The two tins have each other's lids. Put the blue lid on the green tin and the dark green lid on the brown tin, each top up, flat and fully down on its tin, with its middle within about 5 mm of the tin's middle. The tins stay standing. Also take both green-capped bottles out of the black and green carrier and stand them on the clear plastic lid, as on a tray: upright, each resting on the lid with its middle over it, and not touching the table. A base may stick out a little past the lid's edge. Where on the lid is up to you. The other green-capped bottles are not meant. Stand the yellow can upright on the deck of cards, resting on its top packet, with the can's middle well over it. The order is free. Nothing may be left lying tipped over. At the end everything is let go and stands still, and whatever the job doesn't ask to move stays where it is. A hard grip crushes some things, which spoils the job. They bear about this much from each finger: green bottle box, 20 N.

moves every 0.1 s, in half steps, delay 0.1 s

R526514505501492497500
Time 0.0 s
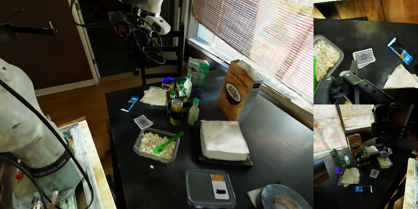C541 R474575388468595500461487591087e413472312

R552526507503484492500
R594548515505470485500
R628562519506462483500
R642568522506458483500
R646570522505458485500
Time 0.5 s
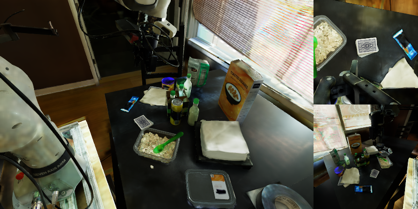C541 R487583390477597499446488583087e420472316

R640566523505460485500
R634560523505460485500
R623554523505464485500
R614548522505466485500
R600546519504470488500
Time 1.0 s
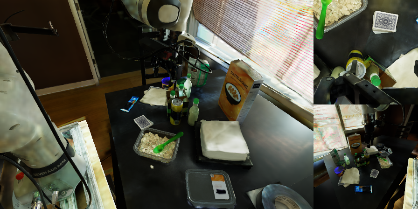C541 R509595393486599498428491568087e435475326

R593546517504470488500
R579550514504472488500
R571552511504474488500
R557552508504476488500
R550552506504476488500
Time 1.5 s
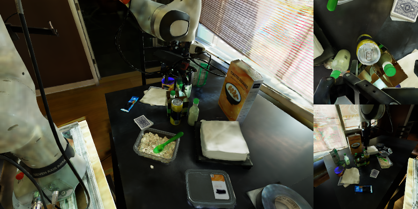C541 R520605395493600499417495556087e444478332

R538544504502478489500
R530540501503480490500
R523532499503484492500
R516526496502488493500
R513518495502490493500
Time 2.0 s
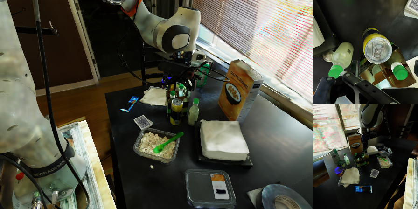C541 R524613396497600500412498547087e449481335

R510514494502492493500
R510506494502494495500
R509502494500494496500
R510500494500496496500
R510498494
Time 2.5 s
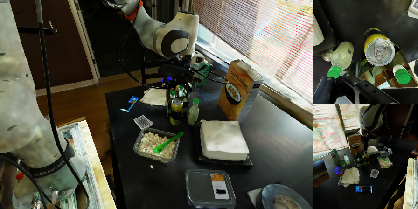C541 R524615396498600500411498545087e450481335

R509498494
R509498494
R509498494
R505498496
R503498497
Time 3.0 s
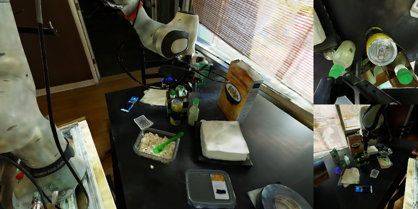C541 R525615396500600500410500544087e450481335

hold
hold
hold
R494518496
R491536493
R491552493
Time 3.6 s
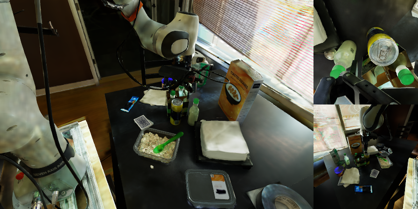C541 R525616395500600500410500544087e450482336

R494562496
R500560500
R503556503
R506546504
R504538505
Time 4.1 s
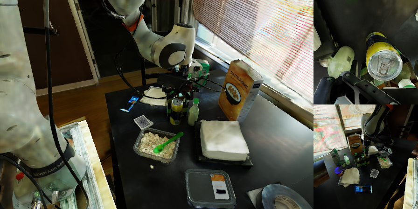C541 R524625394500600500410500543087e453484337

R504528505
R504522505
R504516505
R506510504
R506508504
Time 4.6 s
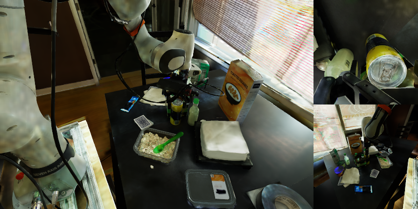C541 R523629394500600500410500543087e455485339

R504506505
R504506505500502500460
R504506505500502500460
R504506505500502500460
R504506505500502500460
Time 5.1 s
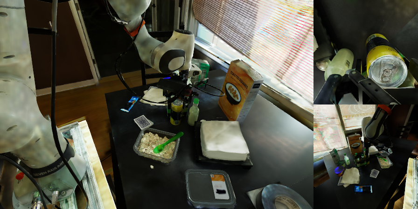C541 R524629394500600500410500543066e455485339

R504504505500502500460
R504502505500502500460
R504502505498502501460
R504502505498502501460
R505480490498506501490
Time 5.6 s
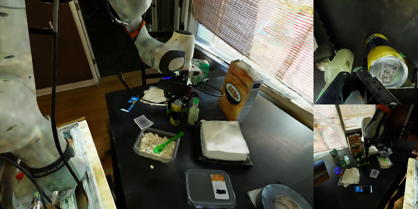C541 R524629394500600500410500544058e456486339

R504458477500510500490
R485448474500524500490
R464436473501538502490
R421438484501552502490
R386442493501562502490
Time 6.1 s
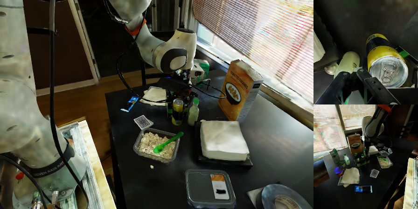C541 R524626392501600500419501558058e453484338

R362450498501564502490
R354454501501564502490
R366458497502562499490
R377460494504558499490
R390462494504554499490
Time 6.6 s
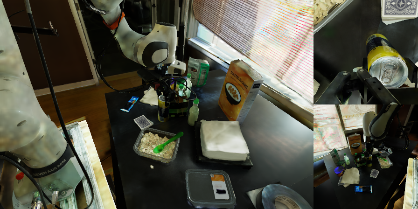C541 R503623395499600498448501585058e443479335

R398464493504550499490
R406468492504546499490
R411472492504544499490
R420484488504542499490
R429494483504540499490
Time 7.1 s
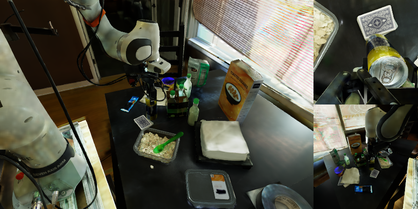C541 R489621396499600498475502597058e436476332

R442502478504532499490
R454506475504524499490
R465504477504514499490
R470502479504508499490
R474498484
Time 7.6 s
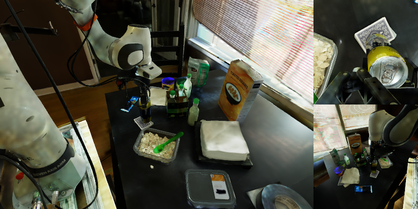C541 R483625394499600499490501599058e434475331

R475498486
R479494489
R482492492
R483490494
R483490494
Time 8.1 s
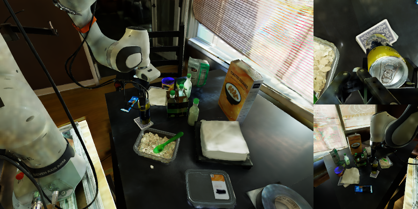C541 R482626393500600499491501600058e434475331

R483490494
R483490494
R483490494
R486490492
R491490495
R499490496
R504494499
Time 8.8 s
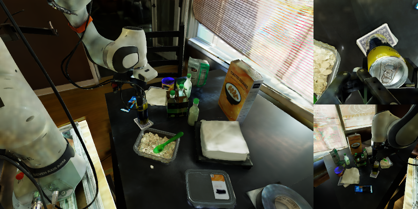C541 R479625392500600500491500600058e432475330

R504496500
hold
R504502499
R504502499
R504502499
R504502499
R504502499
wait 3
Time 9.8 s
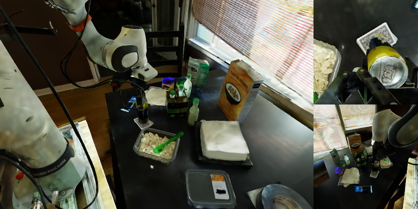C541 R480624392500600500491500600058e431474329

hold
hold
hold
R501506504
R503510507
R505510507
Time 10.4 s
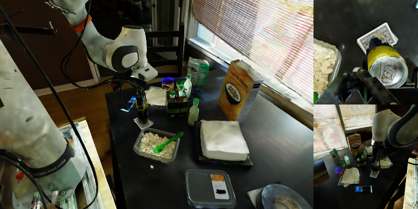C541 R480625392500600500491500600058e432474329

R504508505
R504506505500500500521
R504502505502500499521
R504502505501500497521
R501502504501500497515
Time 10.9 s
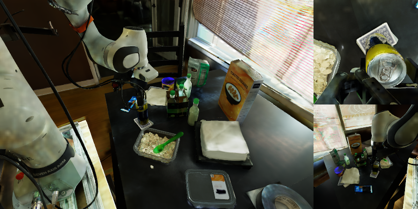C541 R480625393500600500491500600072e433475330

R499504498500500500506
R497506497
R497478497
R497450497
R508428503
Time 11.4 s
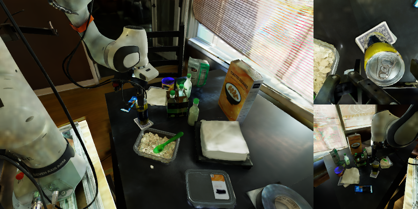C541 R480624393500600500491500600078e432474329

R514412508
R544422526
R569438540
R598458554
R618472565
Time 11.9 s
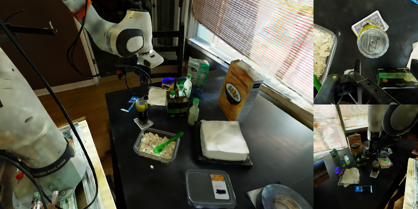C541 R489610398502600501491499600078e430474327

R625486571497500503472
R625494573495498504472
R616498571495498504475
R607498565495498504484
R598498558494498502493
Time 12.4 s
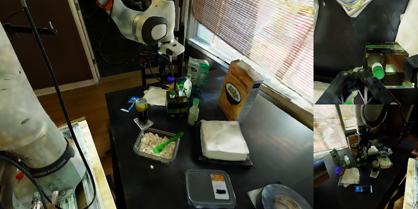C541 R510606411501600502491498600050e440478335

R589496553494498502500
R578496547494498502500
R572496541494498502500
R563496535494498502500
R559496531494498502500
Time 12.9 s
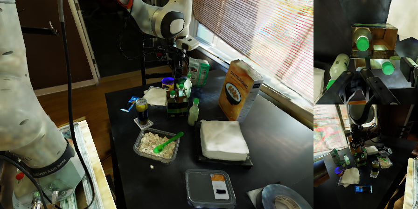C541 R524604419500600502491498600050e449484342

R554500528
R549506526
R538516520
R529526514
R517528506
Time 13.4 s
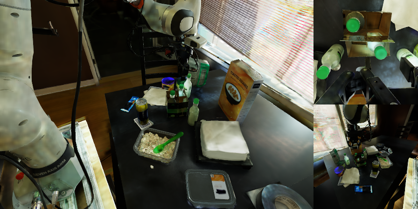C541 R532605424500600502491498600050e455488346

R509528501
R506522498
R504516499
R506508500
R506504500
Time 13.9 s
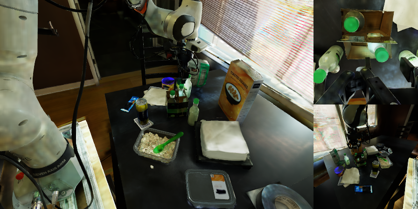C541 R532610424498600501491499600050e457490348

R507502502
R507502502
R507502502
R507502502
R507502502
R504502500
hold
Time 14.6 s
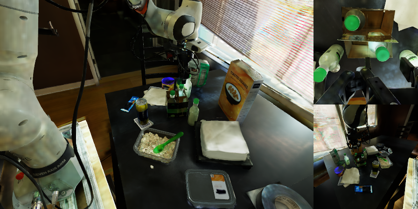C541 R533610424499600500491500600050e457491348

hold
hold
hold
hold
hold
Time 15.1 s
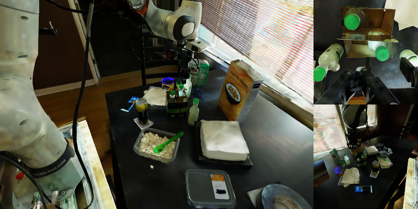C541 R532610424500600500490500600050e457491349

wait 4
R496514501
R494530502
R494542502
R494550502
R496546500
R496538500
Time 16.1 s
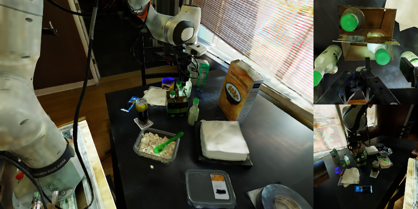C541 R532616425500600500490500599050e458493350

R497528497
R497522497
R496516495
R494514496
R494510496
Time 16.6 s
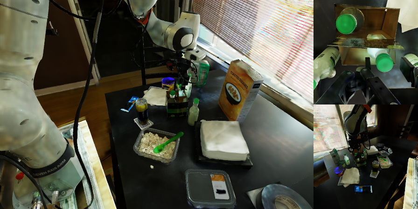C541 R533620425500600500490500599050e460495352

R494506496
R494504496
R496502495
R496502495
R496500495
R496500495499502498460
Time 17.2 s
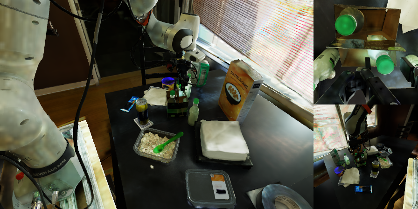C541 R532621425500600500490500599050e460495352

R497498497499502498460
R497496497500502500460
R497494499500502500461
R499494498500500500470
R499494498500500500475
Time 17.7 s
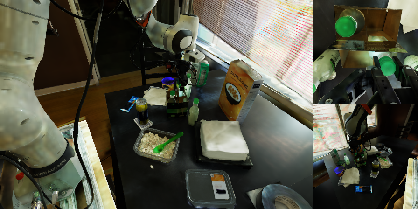C541 R532622424500600500490500600025e460495352

R499494498500500500475
R499494498500500500475
R495468498
R493444498
R492418497
R490400495
R488394496
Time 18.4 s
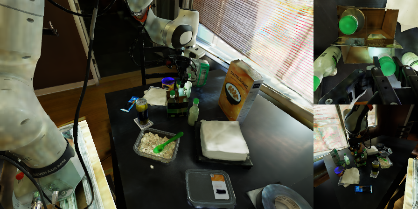C541 R532613424501600500490500600025e457492349

R488392496
R490396497
R492398501
R495400504
R496398506
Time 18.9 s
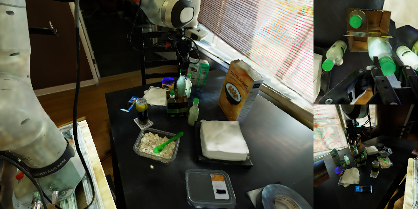C541 R531594423502600500490500600025e451485344

R498394505
R498390505
R503390486
R507392469
R518420431
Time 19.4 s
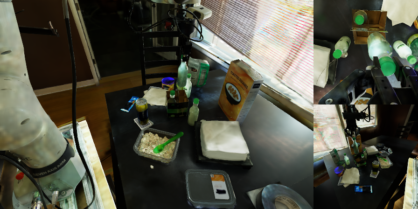C541 R531575421502600499491501600025e446481338

R527446399
R534482368502496506490
R535508347502494506490
R531522338502494506490
R528526341506494504490
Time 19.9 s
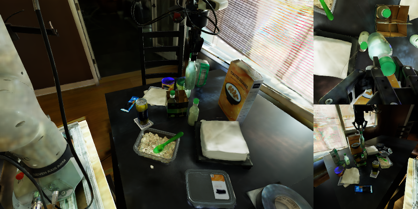C541 R538571396501600497493503600025e442477330

R528524347507494502490
R529522349507494502490
R530520351509494501490
R534518351508494499490
R537518352508494499490
